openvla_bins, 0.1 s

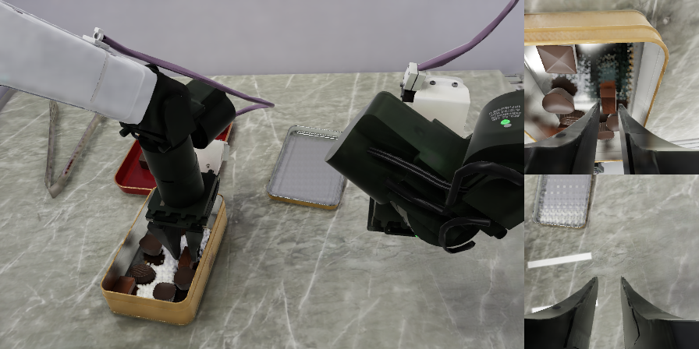R 159 36 512, 14 -12 98, 99 8 -13, 27. L -106 102 612, 6 66 75, 98 11 -17, 25. Camera 516, -2 -73 -68

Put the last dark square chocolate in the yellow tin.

128 128 128 128 128 128 74 129 126 127 130 129 127 69
